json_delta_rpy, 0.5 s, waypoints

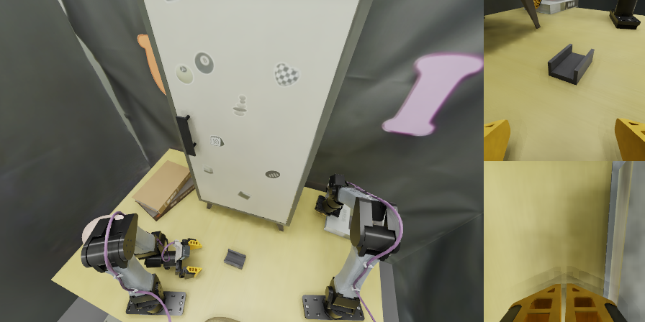R 376 -364 21, 24 5 -97, -39 -91 -14, 0. L 150 180 40, 14 -96 -26, -99 -15 3, 79. Camera -111 -5 889, 68 2 -73, 2 -100 -1

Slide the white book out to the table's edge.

{"right": {"position": {"x": -27.2, "y": -39.8, "z": 0.8}, "rotation": {"roll": -2.6, "pitch": 0.7, "yaw": -0.2}}, "left": {"position": {"x": -0.1, "y": -0.1, "z": -0.1}, "rotation": {"roll": -0.2, "pitch": 0.2, "yaw": -0.2}, "grip": 0.86}}
